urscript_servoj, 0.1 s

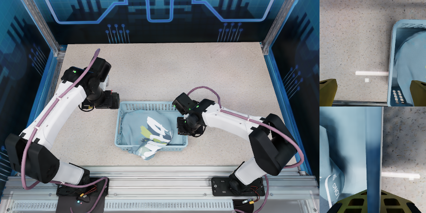R joints 42 88 53 -44 -1 43, 216 -105 53, 13 15 -98, -1 -99 -15, 4. L joints -21 82 79 -75 -4 -21, 269 216 190, 22 1 -97, 0 -100 -1, 79. Camera -171 -11 943, 50 1 -87, 0 -100 -1
servoj([0.7301, 1.5332, 0.9241, -0.7595, -0.0153, 0.7575]) # right
rq_move(243) # right
servoj([-0.3614, 1.4312, 1.3771, -1.3026, -0.0755, -0.3602]) # left
rq_move(39) # left

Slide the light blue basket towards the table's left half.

servoj([0.7458, 1.5358, 0.9281, -0.7477, 0.0110, 0.7660]) # right
rq_move(255) # right
servoj([-0.3679, 1.4371, 1.4021, -1.3486, -0.0663, -0.3687]) # left
rq_move(41) # left
